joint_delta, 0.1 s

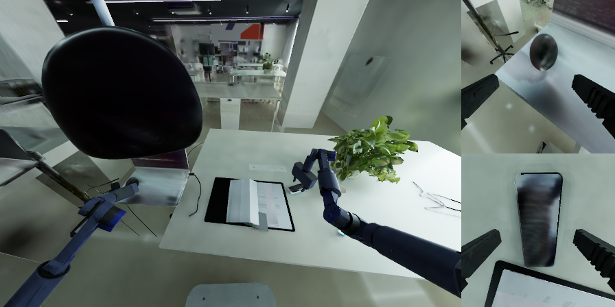R joints -29 90 122 -50 -24 86 51, 702 -466 44, 2 -6 -100, -96 -27 -1, 78. L joints 49 71 -60 -109 13 95 -56, 560 520 204, 63 39 -67, 52 -85 0, 82. Base. Camera 175 1 755, 78 -2 -63, -2 -100 0

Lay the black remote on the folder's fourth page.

R496496495537498465509501 L500500500500500500500501 B500500500
